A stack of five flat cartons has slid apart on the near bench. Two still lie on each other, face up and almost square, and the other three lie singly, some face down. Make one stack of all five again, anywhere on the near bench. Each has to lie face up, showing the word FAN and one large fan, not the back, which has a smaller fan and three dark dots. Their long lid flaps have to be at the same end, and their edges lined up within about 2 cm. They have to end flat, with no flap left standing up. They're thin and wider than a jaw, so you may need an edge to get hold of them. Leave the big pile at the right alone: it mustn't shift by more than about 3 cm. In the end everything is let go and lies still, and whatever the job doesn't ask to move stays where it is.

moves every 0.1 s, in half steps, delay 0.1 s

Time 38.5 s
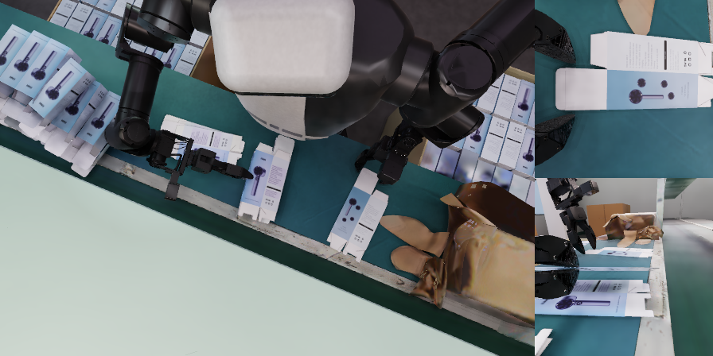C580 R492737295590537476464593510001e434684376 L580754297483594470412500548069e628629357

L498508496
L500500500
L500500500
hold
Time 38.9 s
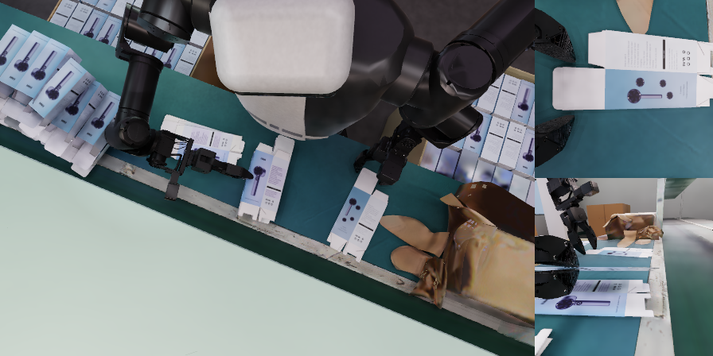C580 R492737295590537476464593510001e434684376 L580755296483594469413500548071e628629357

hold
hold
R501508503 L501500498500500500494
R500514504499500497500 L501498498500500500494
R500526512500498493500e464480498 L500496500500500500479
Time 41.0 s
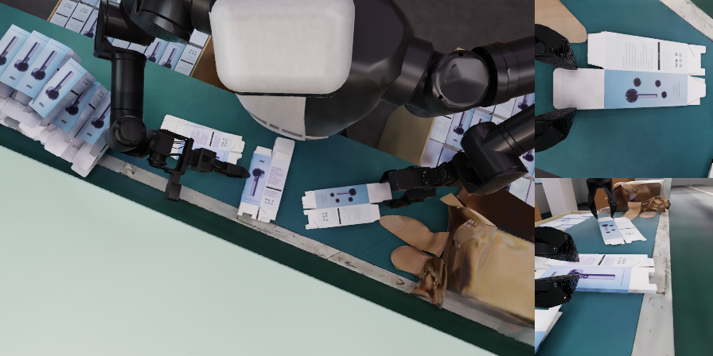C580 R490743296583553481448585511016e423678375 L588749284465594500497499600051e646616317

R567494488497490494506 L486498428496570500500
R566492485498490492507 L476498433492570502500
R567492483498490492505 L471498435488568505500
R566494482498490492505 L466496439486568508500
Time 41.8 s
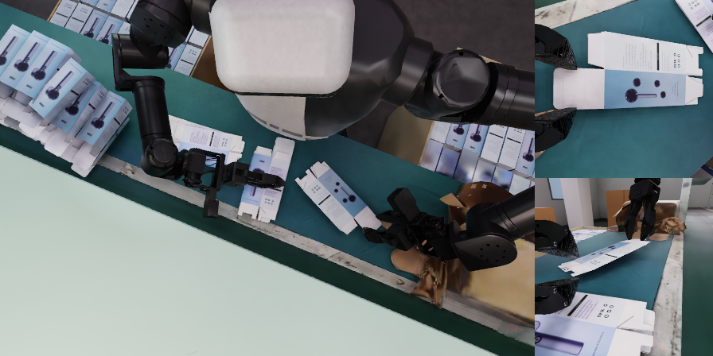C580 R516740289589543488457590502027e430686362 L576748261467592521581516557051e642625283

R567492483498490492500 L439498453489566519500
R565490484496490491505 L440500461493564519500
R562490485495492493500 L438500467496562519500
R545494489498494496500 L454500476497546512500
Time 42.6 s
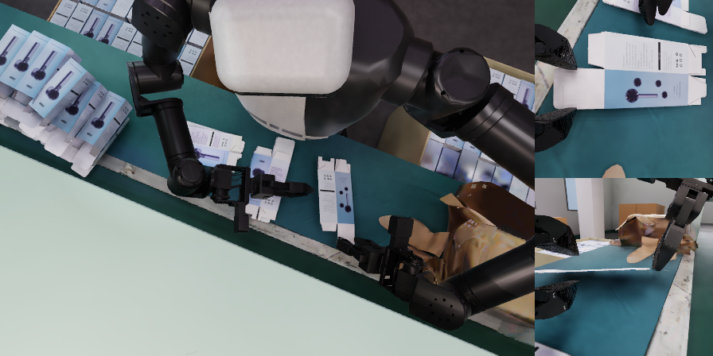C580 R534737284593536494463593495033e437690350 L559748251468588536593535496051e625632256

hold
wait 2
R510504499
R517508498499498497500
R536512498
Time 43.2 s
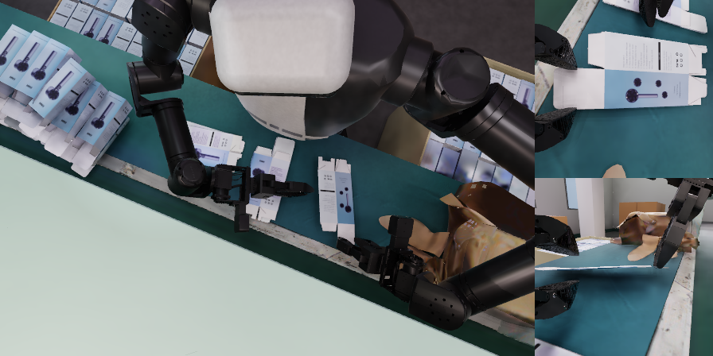C580 R534739284593537495463593495033e438690349 L559748251468588536593535496051e625632256

R547518495500496500500
R546514496501496498480
R534510497499498497480
R517506498500500500471
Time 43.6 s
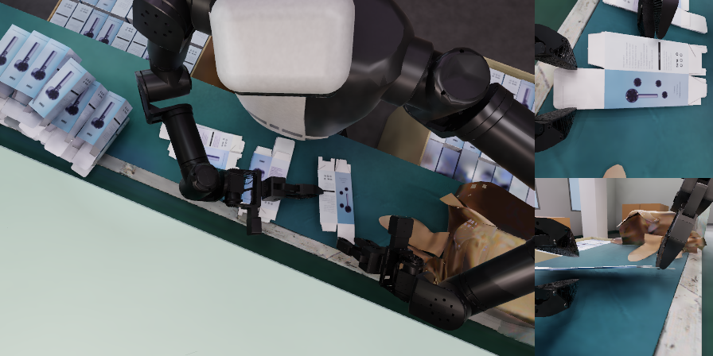C580 R542742283593536497464593495025e442692346 L559748251468588536593535496051e625632256

R509500501500500500480
R504498500500500500490 L500500500500500500519
L500498500500500500519
R503498499 L500500500500500500516
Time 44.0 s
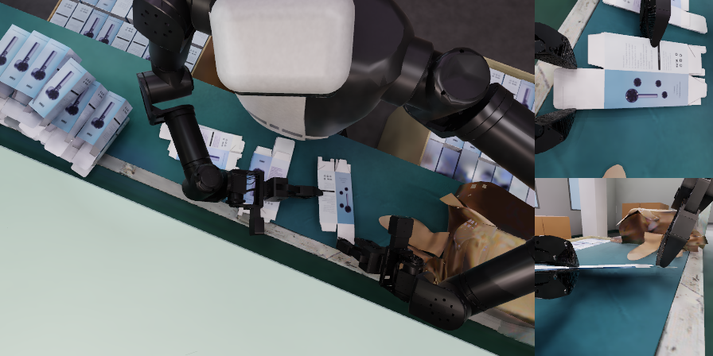C580 R543743283593536497464593495001e443692346 L559748251468588536593536496058e625632256

R503496499 L500500500500500500507
hold
hold
hold
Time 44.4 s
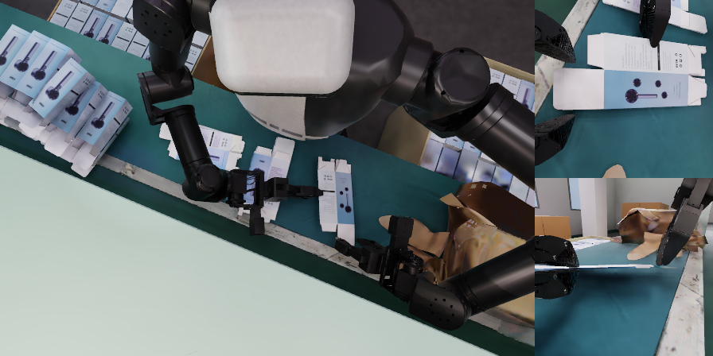C580 R543743283593536497464593495001e443692346 L559748251468588536593536495069e625632257

hold
L501498498
L504496498
R495492501e486494496 L519478488
R487486502e479494500 L534460478
R465472493486500496500 L555442465498498503500
R449454484473504494500 L568430463499498506500
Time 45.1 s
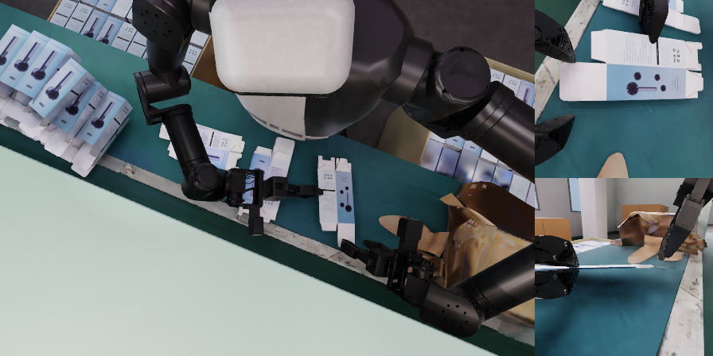C580 R542739283594534496465594493001e440691347 L564742249468587537593536495069e628630259

R436446468450510494500 L573442470495496513500
R432442458432514491500 L567456483493496519500
R432444461422514495500 L542474508496496523500
R435450465421516501500 L509484517495496525500
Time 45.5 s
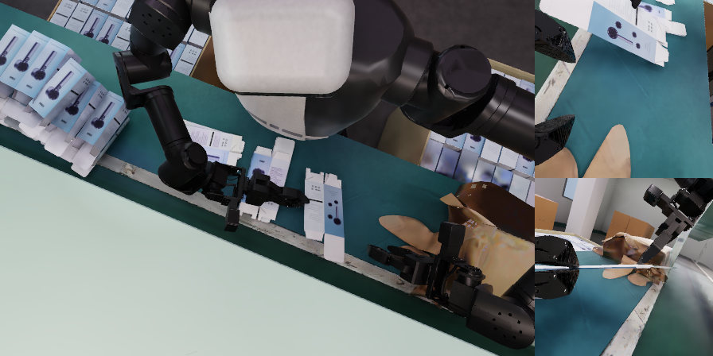C580 R529728274594523476468585459001e430686357 L577732246458584535589546495069e634627267

R439454470422516508500e498484575 L478492531496498523493
R438462471421518512500e515492566 L461498535497498521493
R441466475423518518500 L454502543499498522490
R440480484426516524500 L457502547499498522493
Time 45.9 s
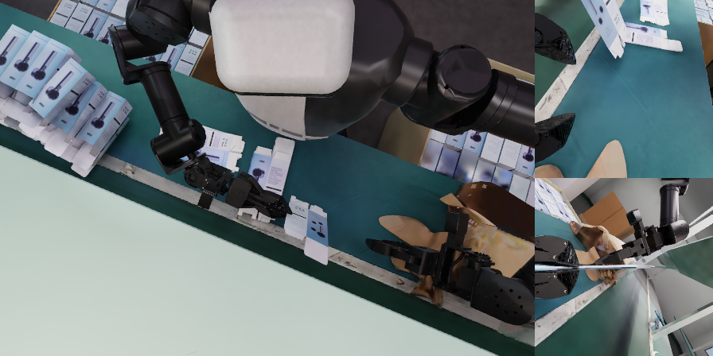C580 R516717266589508455456545422001e429683371 L572730250444577531580560494064e638626274

R444488493428512533500 L457502547499498522491
R445496499430512538500 L457502547499498522494
R450506511431506543500e522506515 L457504547499498522491
R452518519434502550500e517506510 L457502547499500522494
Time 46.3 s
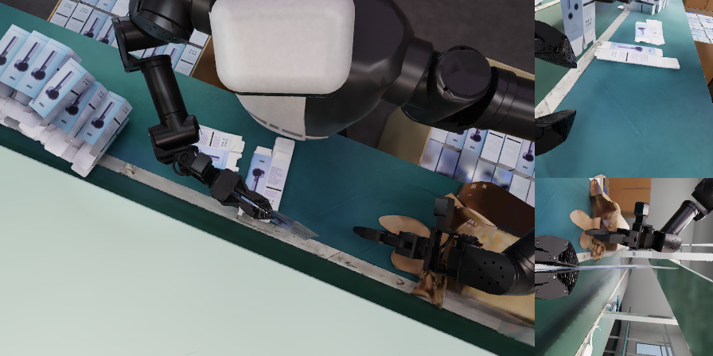C580 R506713264584501446446487417001e430683375 L562730258431567528568573494055e640626278

R455528530438496552500 L457502547499500522492
R458534541439488555500 L457502547499498522494
R463546552442480557500 L458504549499498522492
R464550555444476558500 L458504549499500522494
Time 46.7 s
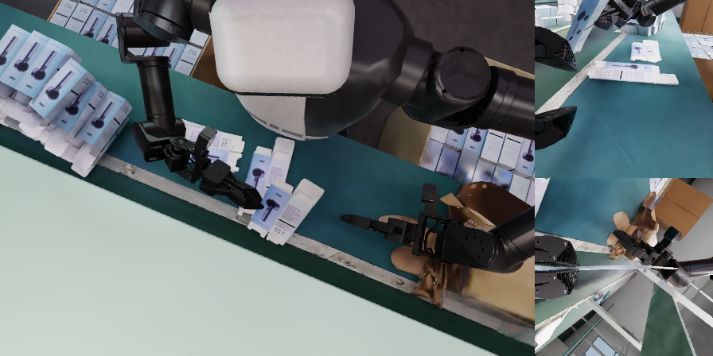C580 R499718273586507450467433433001e431683376 L553730265421555525555583492047e641627279

R470556561446468557500 L455502550499500522492
R472556565448464553500 L455502550499500522494
R475550559450462547500 L464502546501500519492
R480546558449460544500 L470504540501500514495
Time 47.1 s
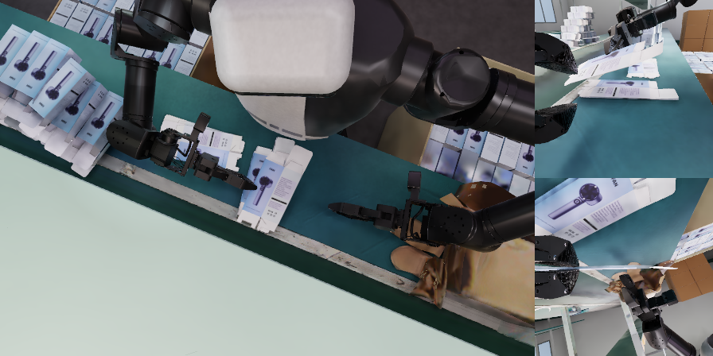C580 R494730287590526466512408463001e429682374 L544729273412542523541591490038e639629277

R487532543463470532500 L482504527501500510500
R492524534473476523500e453464517 L492502518
R495514520488488514500e455468511 L498502508
R502508520500494504500 L500502504
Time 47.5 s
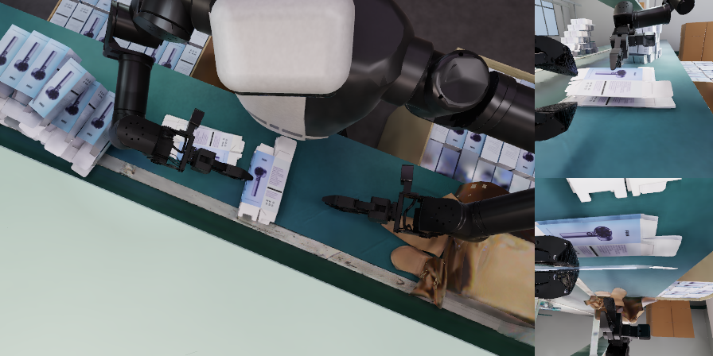C580 R492736294589537474536407490001e427681376 L541729277410537523536593490035e638631274

R503500506 L501502503
R500502504 L501502503
hold
hold
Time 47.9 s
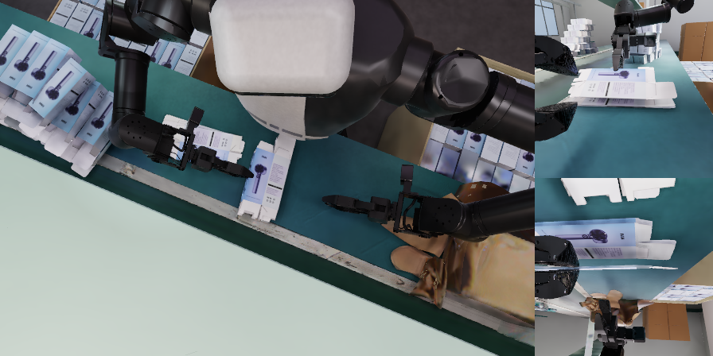C580 R492736295589538475536407490001e425679376 L541730277410537523536593490035e638631274

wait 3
R497506501499498497500
R497514501
R494526499500500493500
R493532500497500489500e480492482
R492534502500500493516e481492485
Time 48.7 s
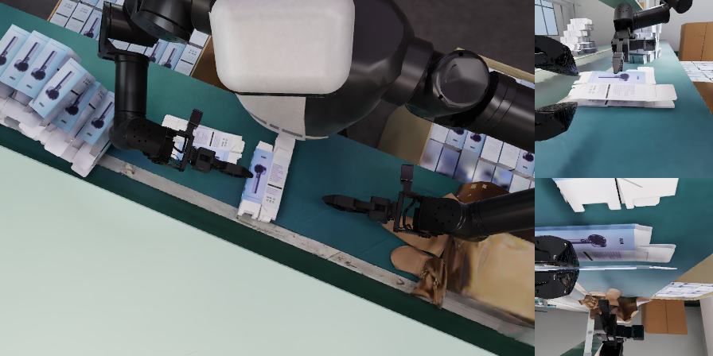C580 R492739295591533475532406492001e424679375 L541730277410537523536593490035e638631274

R494528506502498497516
R495520501502500508514
R494518499505500519506
R496510500507500527500
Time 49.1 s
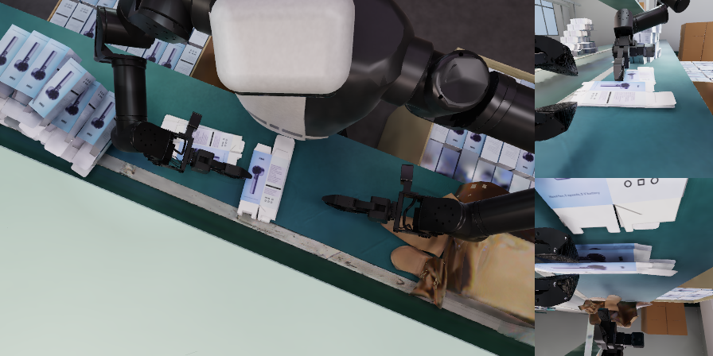C580 R490745296590536476535407491015e422678373 L541730277410537523536593490035e638631274

R492510498507502532500
R489504498505502524500e491490508
R487502502504500516500e480484502
R475500511503498511500
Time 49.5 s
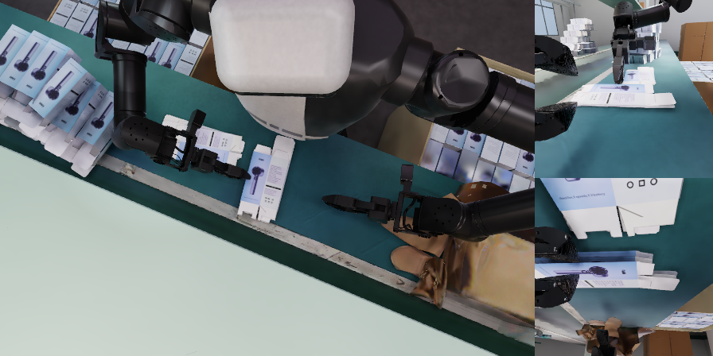C580 R488748296582553478551415485016e422677376 L541730277410537523536593490035e638631274

R468488507
R454470513501502503500
R447454516503504502500
R438460527512518507509e458436541
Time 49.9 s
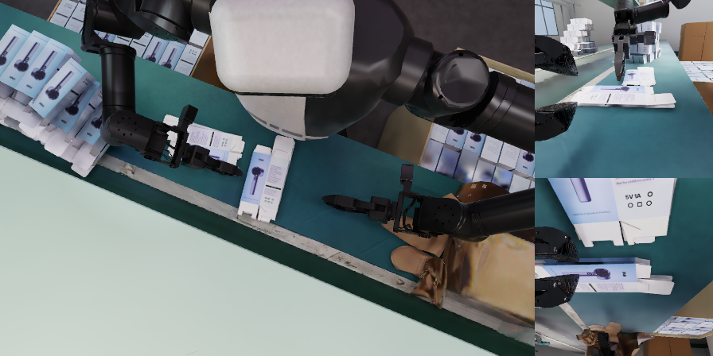C580 R481743299580556478554417484016e418672378 L541730277410537523536593490035e638631274

R434474534521530512509e463422560
R435496553533540514518
R436508555538548515514
R435514564539550516521
